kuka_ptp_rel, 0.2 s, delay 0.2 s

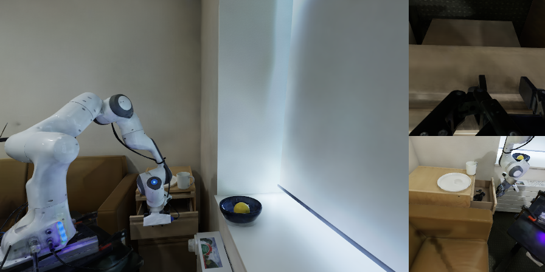R joints 21 54 -21 -124 119 142 -153, 478 6 89, 30 35 -89, -72 69 3, 47. Camera -199 -850 737, 78 61 -14, 61 -79 0

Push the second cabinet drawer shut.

PTP_REL {A1 2.04, A2 1.39, A3 -0.03, A4 3.54, A5 -0.99, A6 1.44, A7 4.17}
GRIP(47.3)
